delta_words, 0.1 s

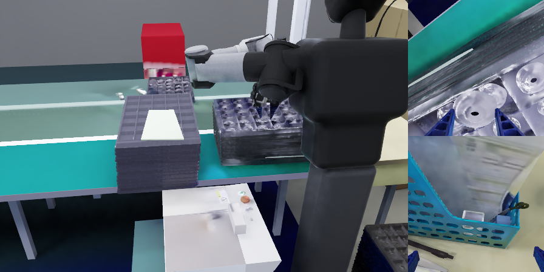R 709 578 1486, -28 58 76, 93 -4 38, 103. L 246 587 1230, 6 100 4, -90 3 44, 39. Camera 813, 0 48 88, 100 0 0

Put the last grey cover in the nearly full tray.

L right 28 up 1 away 9 tipaway 3 cw 1 close 14
